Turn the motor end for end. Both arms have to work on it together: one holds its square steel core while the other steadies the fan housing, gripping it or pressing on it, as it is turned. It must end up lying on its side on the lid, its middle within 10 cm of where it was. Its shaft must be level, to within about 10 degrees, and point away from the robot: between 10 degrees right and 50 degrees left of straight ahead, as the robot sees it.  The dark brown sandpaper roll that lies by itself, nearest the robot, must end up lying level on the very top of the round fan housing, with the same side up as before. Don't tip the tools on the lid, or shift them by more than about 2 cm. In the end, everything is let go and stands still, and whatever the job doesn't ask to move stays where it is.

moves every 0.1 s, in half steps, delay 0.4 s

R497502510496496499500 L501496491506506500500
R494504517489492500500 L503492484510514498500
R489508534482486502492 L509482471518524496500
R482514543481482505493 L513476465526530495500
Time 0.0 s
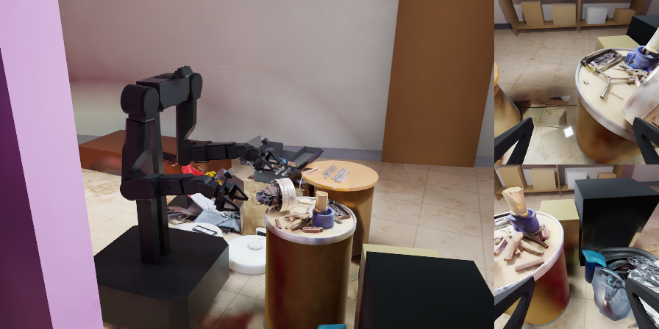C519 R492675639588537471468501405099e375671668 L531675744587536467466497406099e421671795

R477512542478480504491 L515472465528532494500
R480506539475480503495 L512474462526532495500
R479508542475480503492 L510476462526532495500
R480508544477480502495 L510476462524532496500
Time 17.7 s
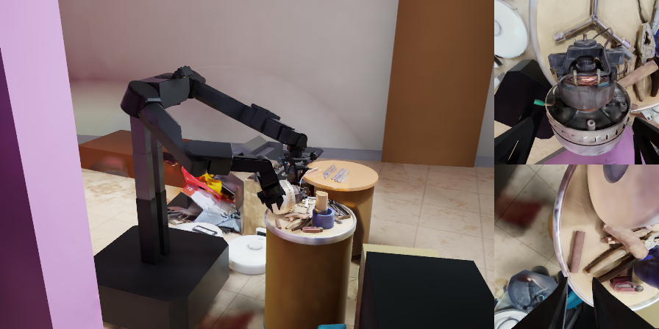C519 R525692658520593530593472524026e451616626 L545671703490599496536500407099e508609758

R502504470495508504500 L511474577506518476500
R502496465496506499500 L507484576507516478500
R502496470497506499500 L507490583505514479500
R500496470 L502496580506516481500
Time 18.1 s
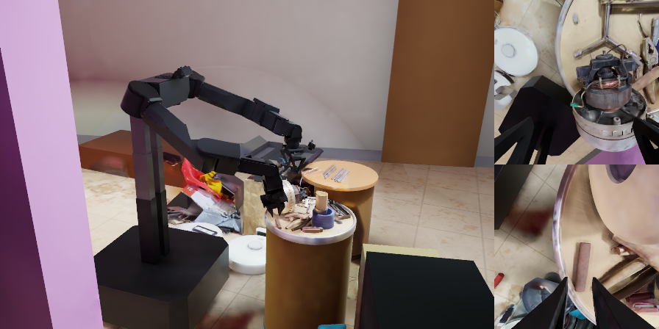C519 R525699662511595530597483518026e458617635 L546665715503600499527498404099e511605773

R500496470 L498500575505512485500
R500496477 L502498559506508487500
R500498477 L502498546505508490500
R500498483 L501498542505508490500
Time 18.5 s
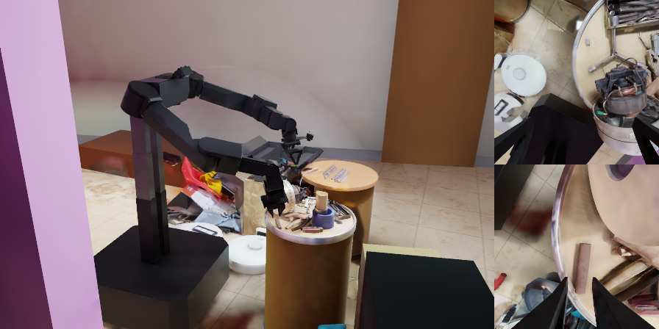C519 R525700662510595529597484517026e459616636 L548661727517599500515497401099e511603787

R499498492 L503500548505504492500
L504502545506502493500
L503502537505502492500
L502502533504502492500
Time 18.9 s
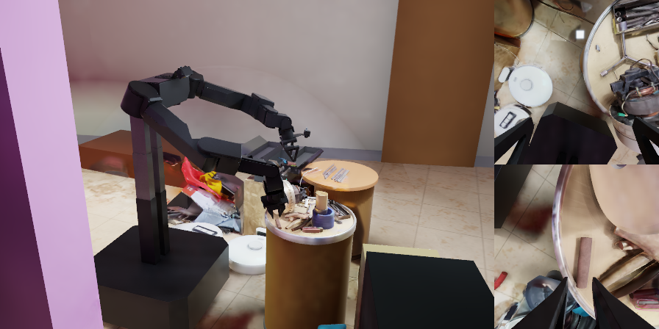C519 R525700659510595528597485516026e459616636 L548660734524597499508497400099e509603797

L502504535504502494500
L505500537504502494500
L506496534504502494500
L506498528504500494500
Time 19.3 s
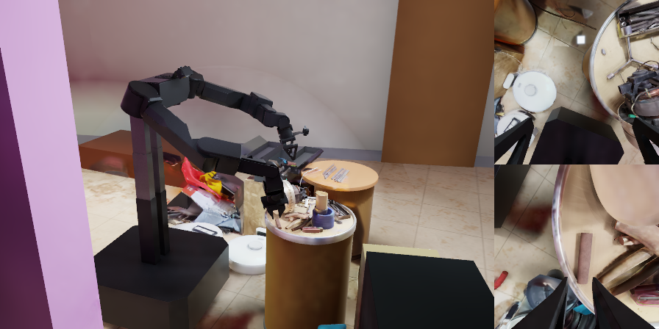C519 R525699658511595528598484515026e459616635 L548660739528596499505498400099e508603802

L506500523
L503502520
L503502520
L503502520
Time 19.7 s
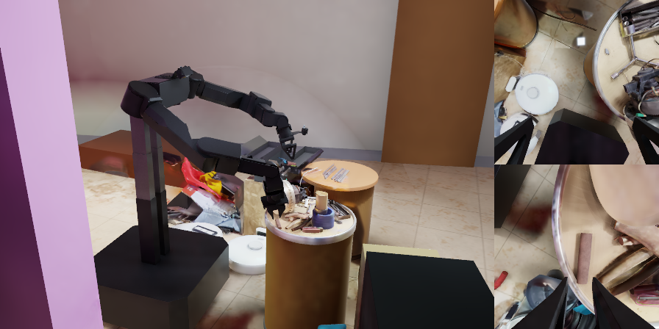C519 R525699658511595528598484515026e458616635 L548660741529596499503498400099e507603805

L503502520
L502502516
L501502508
hold
hold
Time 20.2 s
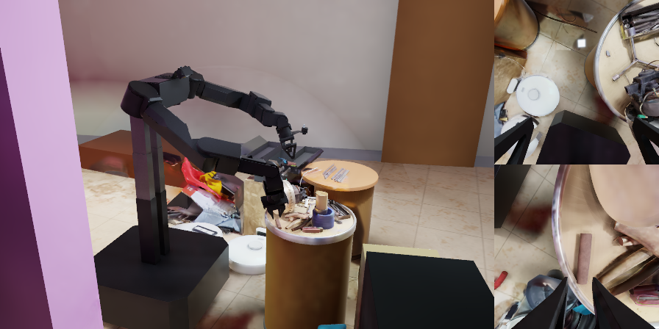C519 R525699658511595528598484516026e458616635 L548660742531595500503499400099e507603806

hold
R506516500499498504505
R513530500498498507505
R518546496490500508500
R519544517495498508500
R511538513494498507500
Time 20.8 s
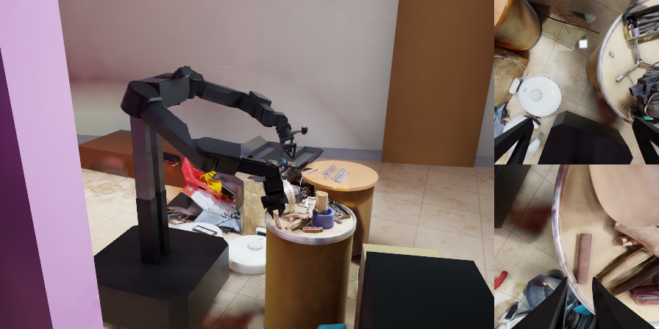C519 R525699658510595530598484516027e459616637 L548660744531595501503500400099e506603806

R505530496491504503500
R498522494494502502500
R493516494493502505500e515502554
R494512500495500504500e509502535
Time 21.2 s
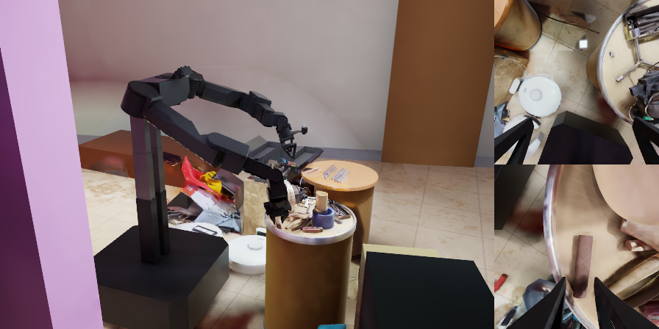C519 R528707659506595530598488517030e467615649 L548660744531595501503500400099e506603806

R494510496493498505500
R496508499
R494508502
R494508500
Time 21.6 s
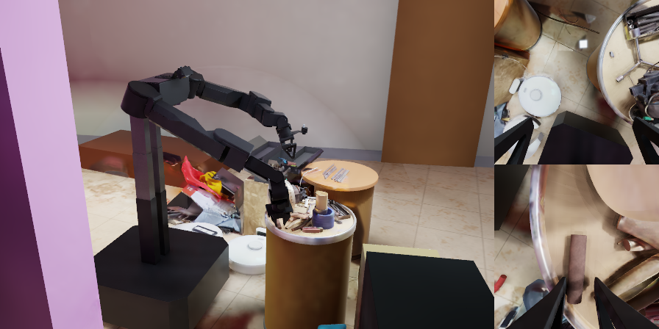C519 R530709659507596529598488516031e471614661 L548660744531595501503500400099e506603806

R494508500
R496506501
R494506502499500503480
R494506502501498502480
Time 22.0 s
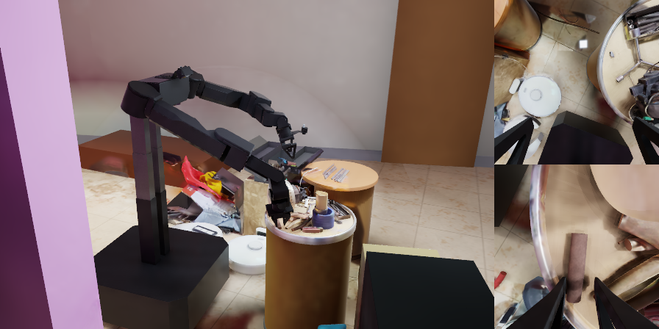C519 R530709659507596527598488516031e472614663 L548660744531595501503500400099e506603806

R498504507501498502491
R499502504
R502502506
R502502506
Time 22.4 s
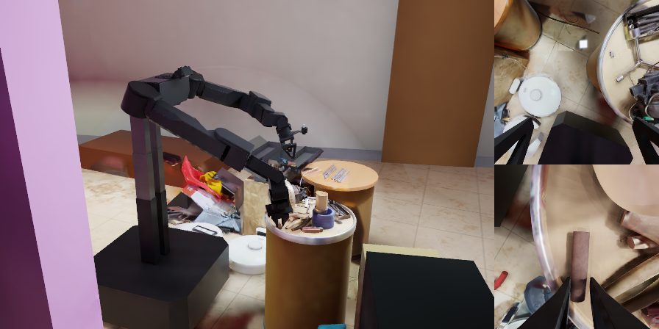C519 R529709658507596527598489515017e472614663 L548660744531595501503500400099e506603806

R502502506
R501502504
R502486499500502500500
R501472497500504500500
R504436488499514498500e449490348
R504408477496528499500e423488277
R506378483513548495500e390508204
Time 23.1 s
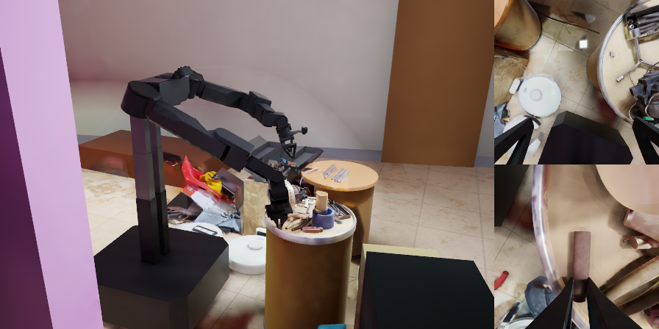C519 R529709658506596527598489516014e472614665 L548660744531595501503500400099e506603806

R502358476509554495500e359548190
R503352501512558491500e333606206
R504344518512560487500e312668236
R509360524512548481500e315682263
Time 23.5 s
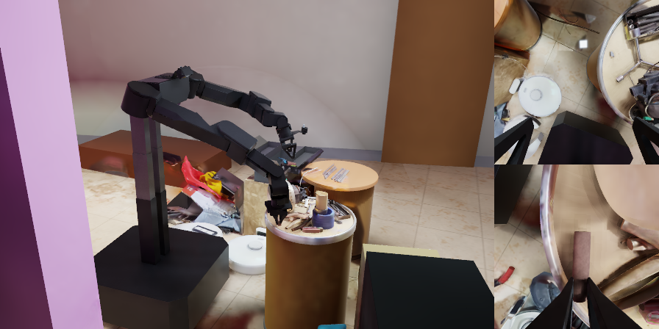C519 R528704657504597522599493514014e475608671 L548660744531595501503500400099e506603806

R514348531510552475500e306730307
R516362532509542471500e316730333
R519346536507548466500e314752370
R525350527503542463500e327734389
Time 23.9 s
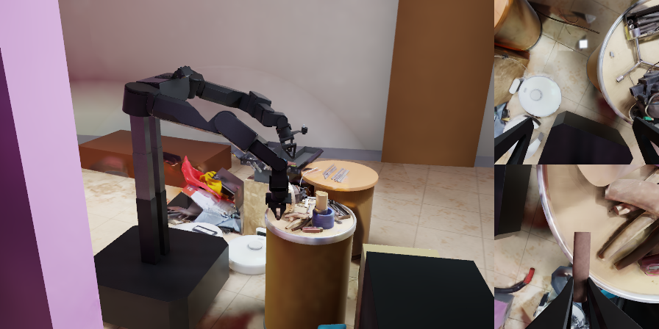C519 R527695652501598520600500492014e474599657 L548660744531595501503500400099e506603806

R528356513502536459500e339714403
R526350518497550456500e340716422
R517350524495562457500e343714436
R514352538492572456500e349702449
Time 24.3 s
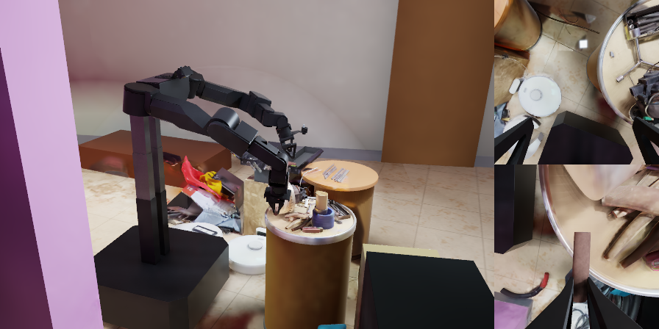C519 R525691656497598521598507480014e469603645 L548660744531595501503500400099e506603806

R511360524494568453500e356670438
R506360540493578451500e361656440
R499374537493576451500e366632423
R482392551489580453500e367624421
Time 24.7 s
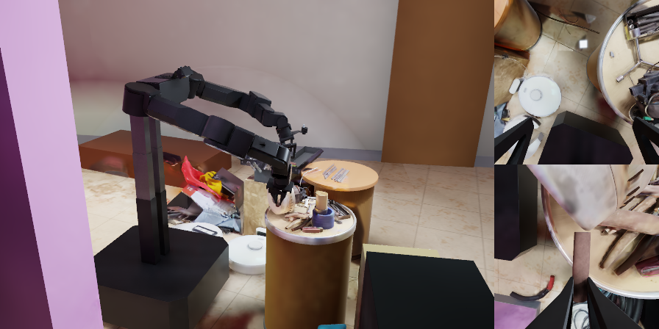C519 R528685662496598521596509474014e465613644 L548660744531595501503500400099e506603806

R470414581490580450500e370616413
R462442595490554438500e368602389
R447462577475548437500e366604377
R443464559474560435500e364606367
